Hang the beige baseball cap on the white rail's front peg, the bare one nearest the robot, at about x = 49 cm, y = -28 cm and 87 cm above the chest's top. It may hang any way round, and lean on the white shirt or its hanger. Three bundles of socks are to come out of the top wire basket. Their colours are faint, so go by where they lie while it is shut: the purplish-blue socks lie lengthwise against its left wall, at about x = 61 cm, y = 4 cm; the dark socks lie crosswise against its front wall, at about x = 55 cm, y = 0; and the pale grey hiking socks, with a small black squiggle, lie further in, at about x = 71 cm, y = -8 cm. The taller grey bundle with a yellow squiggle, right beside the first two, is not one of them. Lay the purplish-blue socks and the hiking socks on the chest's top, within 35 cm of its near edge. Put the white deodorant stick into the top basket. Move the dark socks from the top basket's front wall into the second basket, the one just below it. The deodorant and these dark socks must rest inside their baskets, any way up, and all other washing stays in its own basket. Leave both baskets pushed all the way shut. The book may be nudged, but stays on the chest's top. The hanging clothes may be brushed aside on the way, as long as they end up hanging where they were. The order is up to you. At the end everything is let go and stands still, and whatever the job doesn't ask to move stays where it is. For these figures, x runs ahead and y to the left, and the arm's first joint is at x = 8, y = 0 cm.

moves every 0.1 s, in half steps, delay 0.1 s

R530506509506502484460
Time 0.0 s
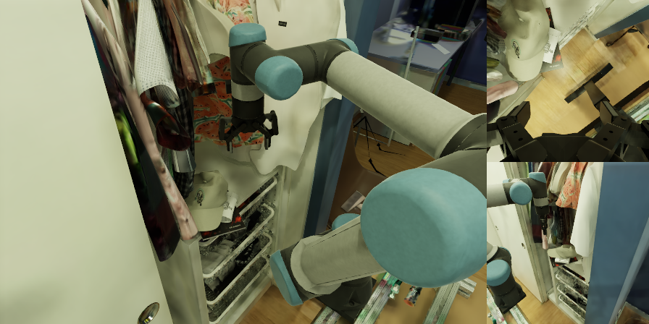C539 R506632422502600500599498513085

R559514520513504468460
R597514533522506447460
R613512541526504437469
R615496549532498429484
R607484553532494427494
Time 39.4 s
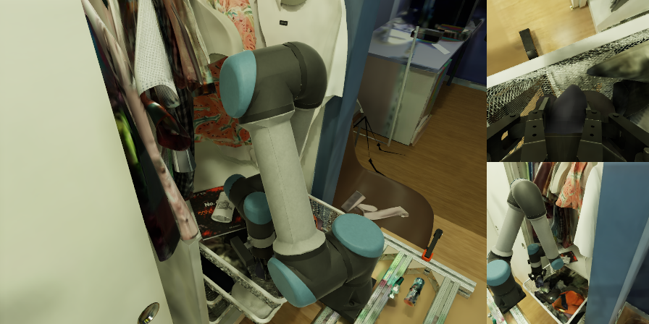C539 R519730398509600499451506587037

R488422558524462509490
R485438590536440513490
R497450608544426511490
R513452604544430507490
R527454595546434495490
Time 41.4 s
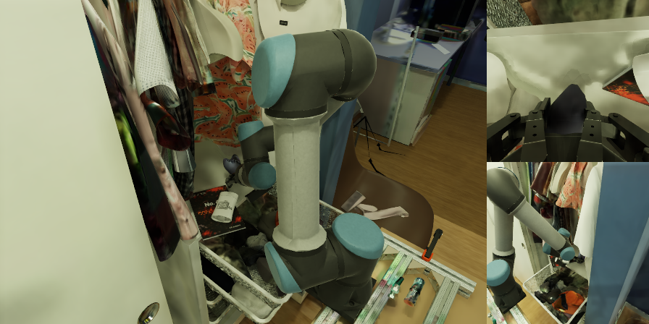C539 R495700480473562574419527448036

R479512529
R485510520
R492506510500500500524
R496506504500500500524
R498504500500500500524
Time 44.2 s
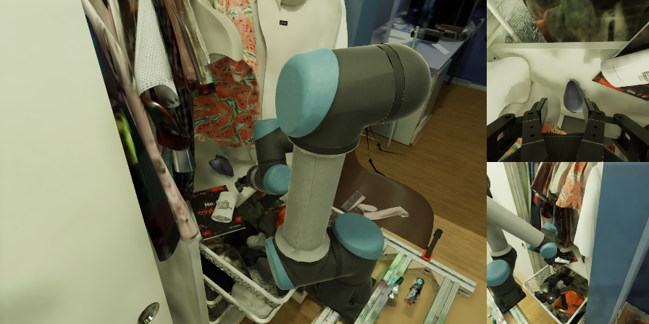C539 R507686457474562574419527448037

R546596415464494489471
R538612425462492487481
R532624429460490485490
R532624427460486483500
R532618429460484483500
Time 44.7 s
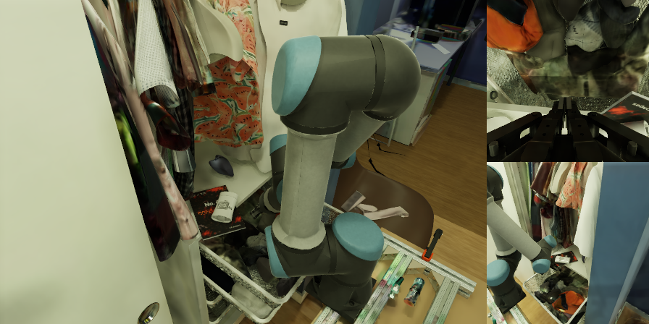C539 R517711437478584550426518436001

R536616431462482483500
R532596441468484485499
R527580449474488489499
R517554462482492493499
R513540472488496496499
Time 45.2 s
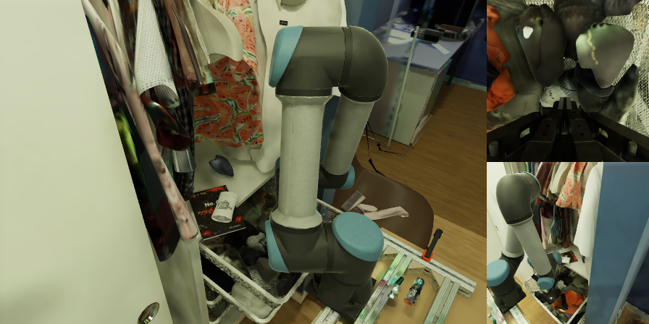C539 R523731425482595527435509425001

R504518486494498498499
R502506494
hold
hold
hold
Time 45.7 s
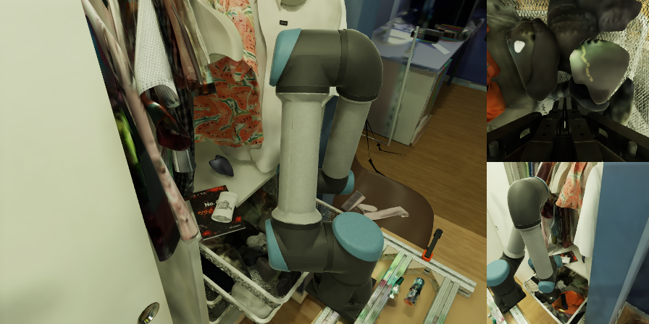C539 R524735423483596523436507424001

R500514500
R500528500
R500540500
R500542500
R500544498
R498544498
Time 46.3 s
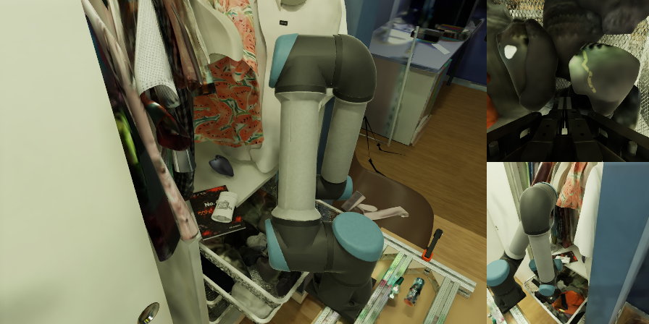C539 R524742423484596523436507424001

R488530490
R480516483
R475504479
R473504481
R468502493
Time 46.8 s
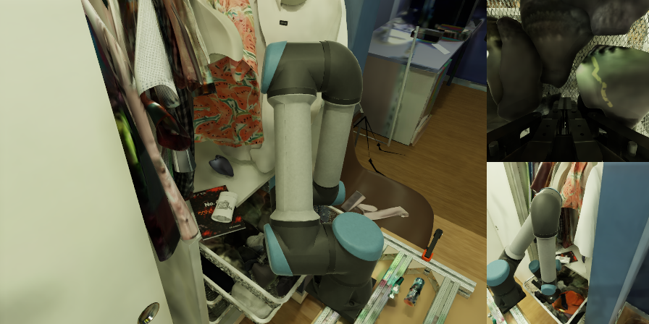C539 R521747420483596523436507424001

R468502505
R468500517
R467500519
R471490519
R478482517
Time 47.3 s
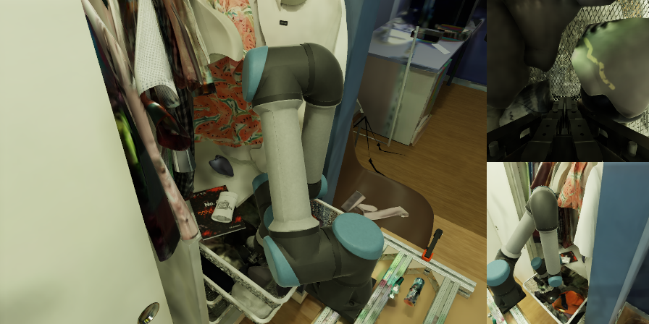C539 R514747422483596523436507424001

R492466512
R502458508
R516466516500500500540
R523482529500500500540
R527496537500500500540
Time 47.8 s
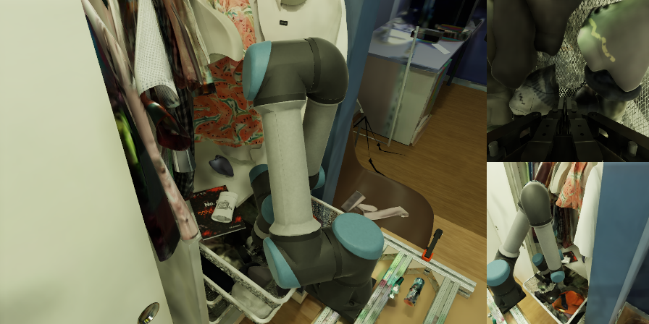C539 R513741425484596523436507424008

R527498537500500500540
R521502531500500500540
R519502525500500500540
R510502512500500502534
R504500506500500502521
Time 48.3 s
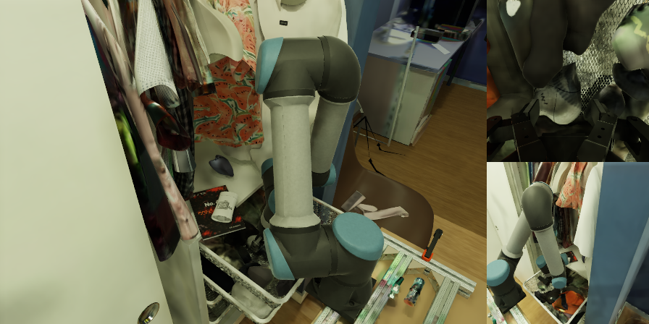C539 R519741432484596523436507424070

R498500500500500500509
hold
hold
hold
hold
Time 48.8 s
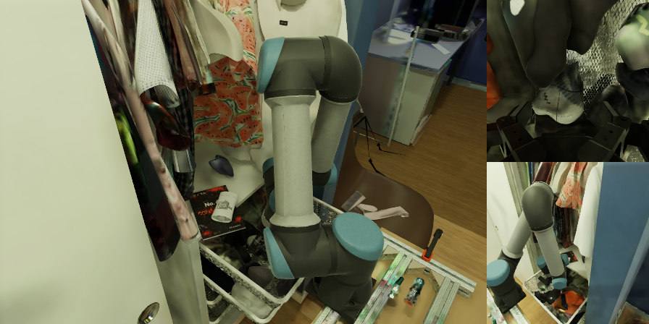C539 R519741433484596523436507424085

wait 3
R502514500
R502528502
R502540502
R500542504
R500542504
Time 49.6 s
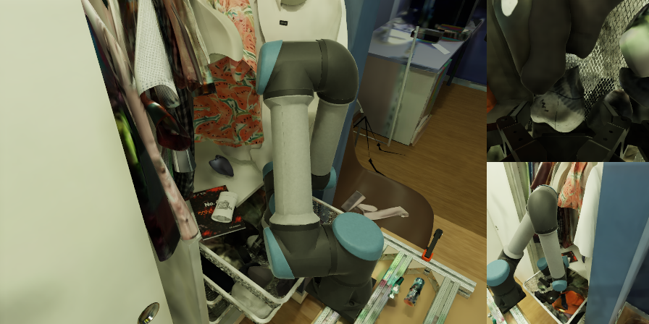C539 R519745433484596523436507424085

R498542504
R492528502
R486516500
R486506510
R490506518
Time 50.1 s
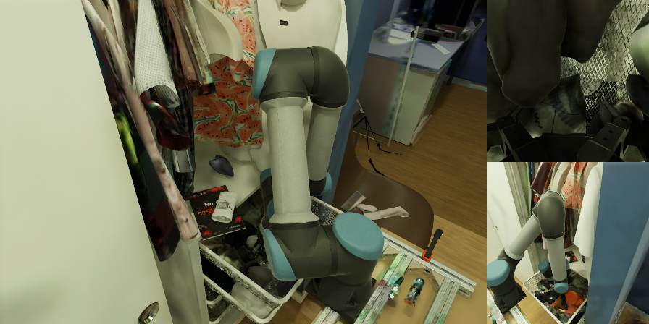C539 R517752433484596523436507424085

R489508524
R485508520
R486508516
R488506512
R494504508
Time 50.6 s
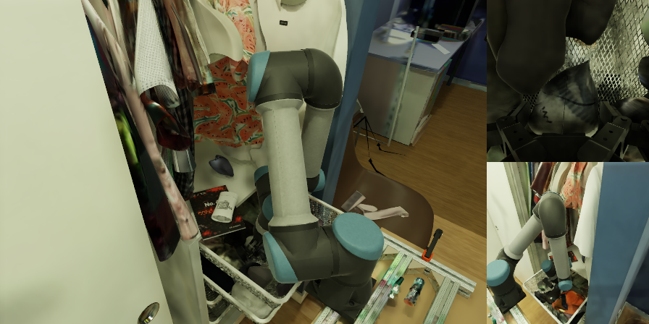C539 R514753437483596523436507424085

R498502504
hold
hold
hold
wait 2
R500498500500500500485
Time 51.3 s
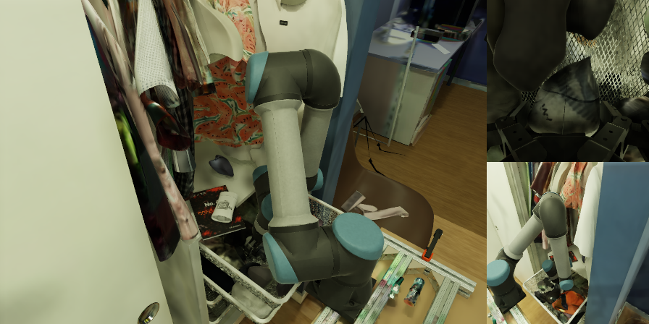C539 R514753438484596523436507424085

R500494498500500500485
R500492498500500500476
R500492500500500500488
R500496500500500500460
R500498500500500500460
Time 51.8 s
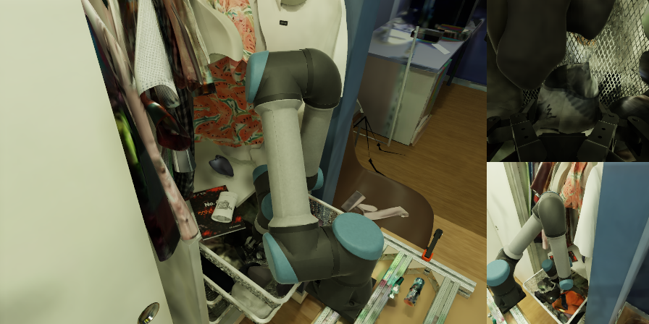C539 R514753438484596523436507424066

R500498500500500500460
R498498500500500500460
hold
hold
hold
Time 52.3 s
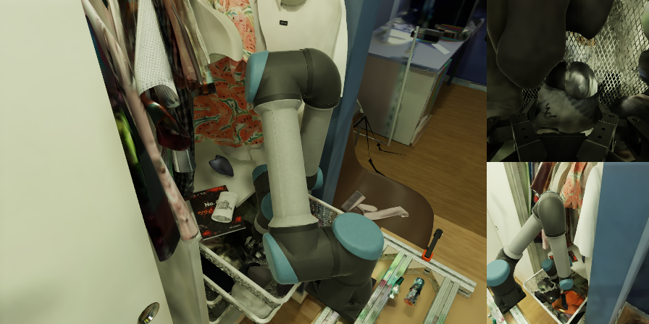C539 R514752438484596523436507424065

hold
hold
hold
hold
hold
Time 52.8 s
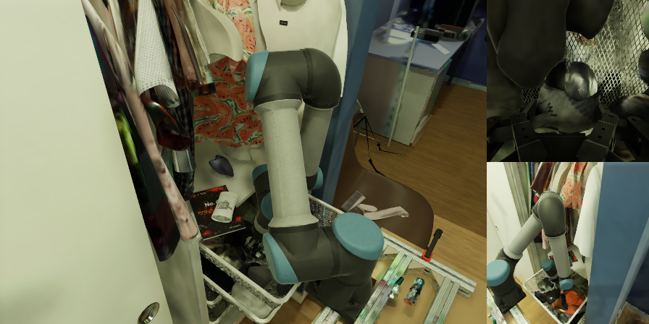C539 R514752438484596523436507424065

hold
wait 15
R504490496
R506480494
R508472494
R508472494
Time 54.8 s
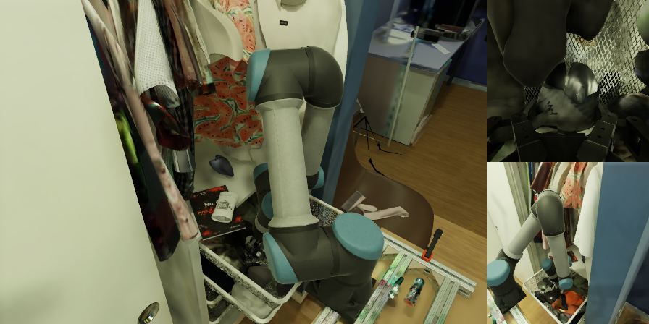C539 R514750437484596523436507424064

R512456490
R514440486
R516422484
R516418484
R518412485
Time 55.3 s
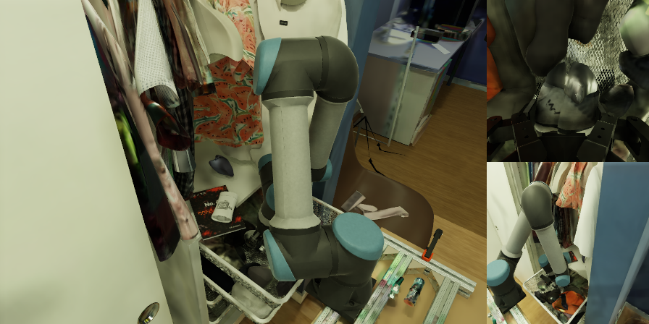C539 R517737435484596523436507424064

R520412487
R520402513514508496490
R519394537526516493490
R500392568538540503490
R484396582540558517490
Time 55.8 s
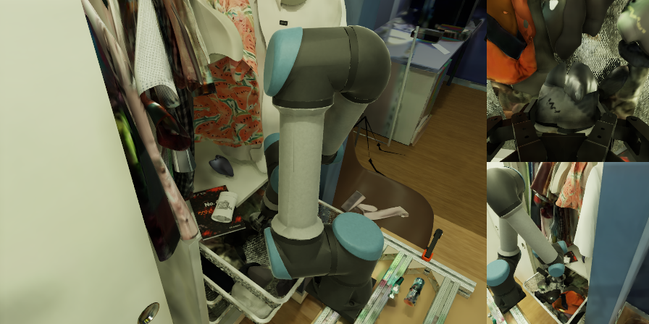C539 R521715438488593534431517430063

R471396591539572533490
R471394589537574539490
R471414591529558535490
R469436593523542525490
R461482591512520510490
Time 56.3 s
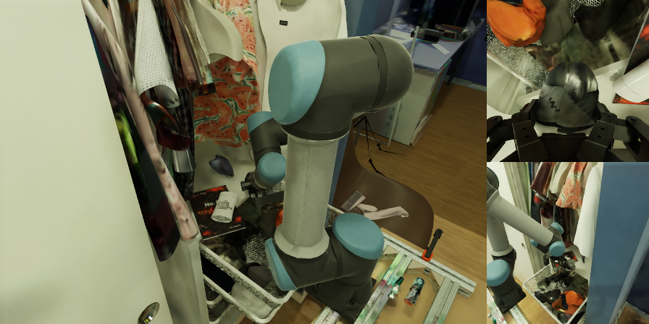C539 R515692458493577563403509477063

R454510585506508504490
R456532575
R460532567
R473532547
R481530531
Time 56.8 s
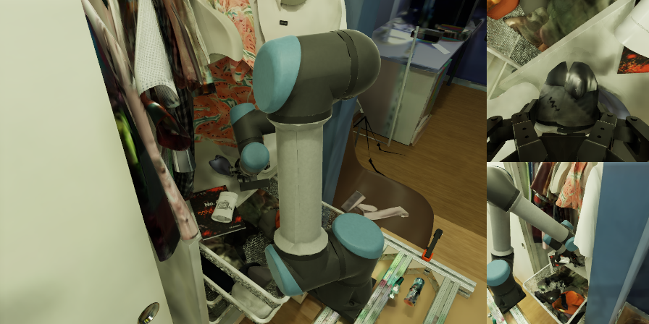C539 R505695476494574567402507483063

R492522518
R494518514
R498510506500500500522
R500506502500500500522
R500504500500500500522
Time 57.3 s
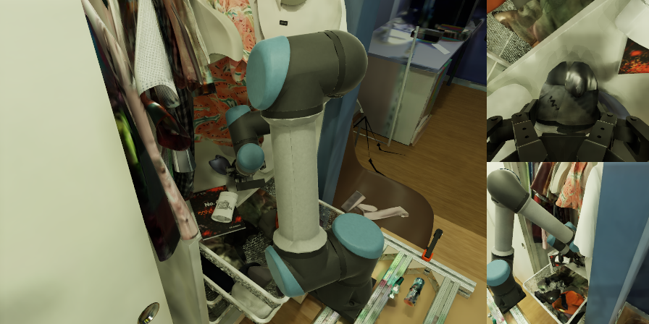C539 R503698480494574567402507483066

R500504502500500500516
hold
hold
hold
hold
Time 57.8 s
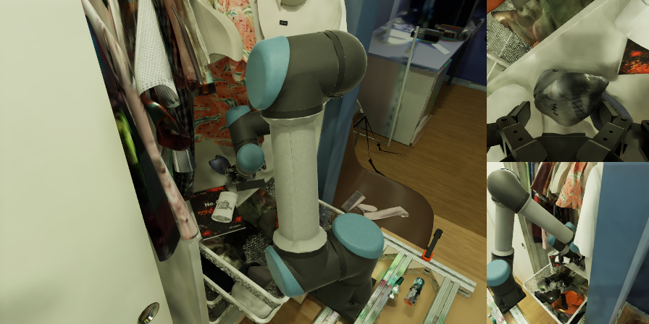C539 R503699480494574567402507483085

hold
hold
hold
hold
hold
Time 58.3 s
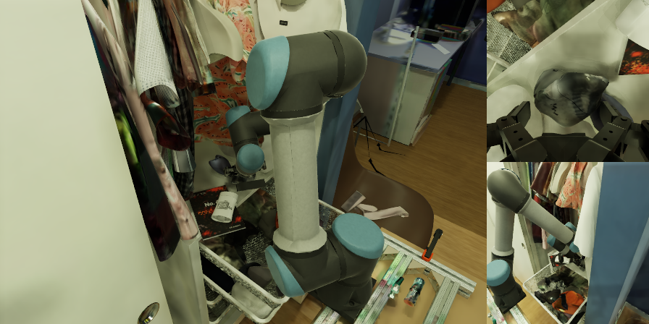C539 R503699480494574567402507483085

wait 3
R502482484
R503464468
R506446446
R508442438
R516436416
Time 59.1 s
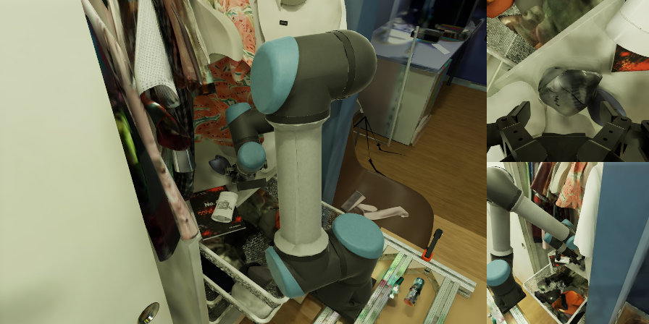C539 R504693474494574567402507483085

R521432403
R511446390496504502500
R497462390494506504500
R461508403488522514500
R434538416485536522500
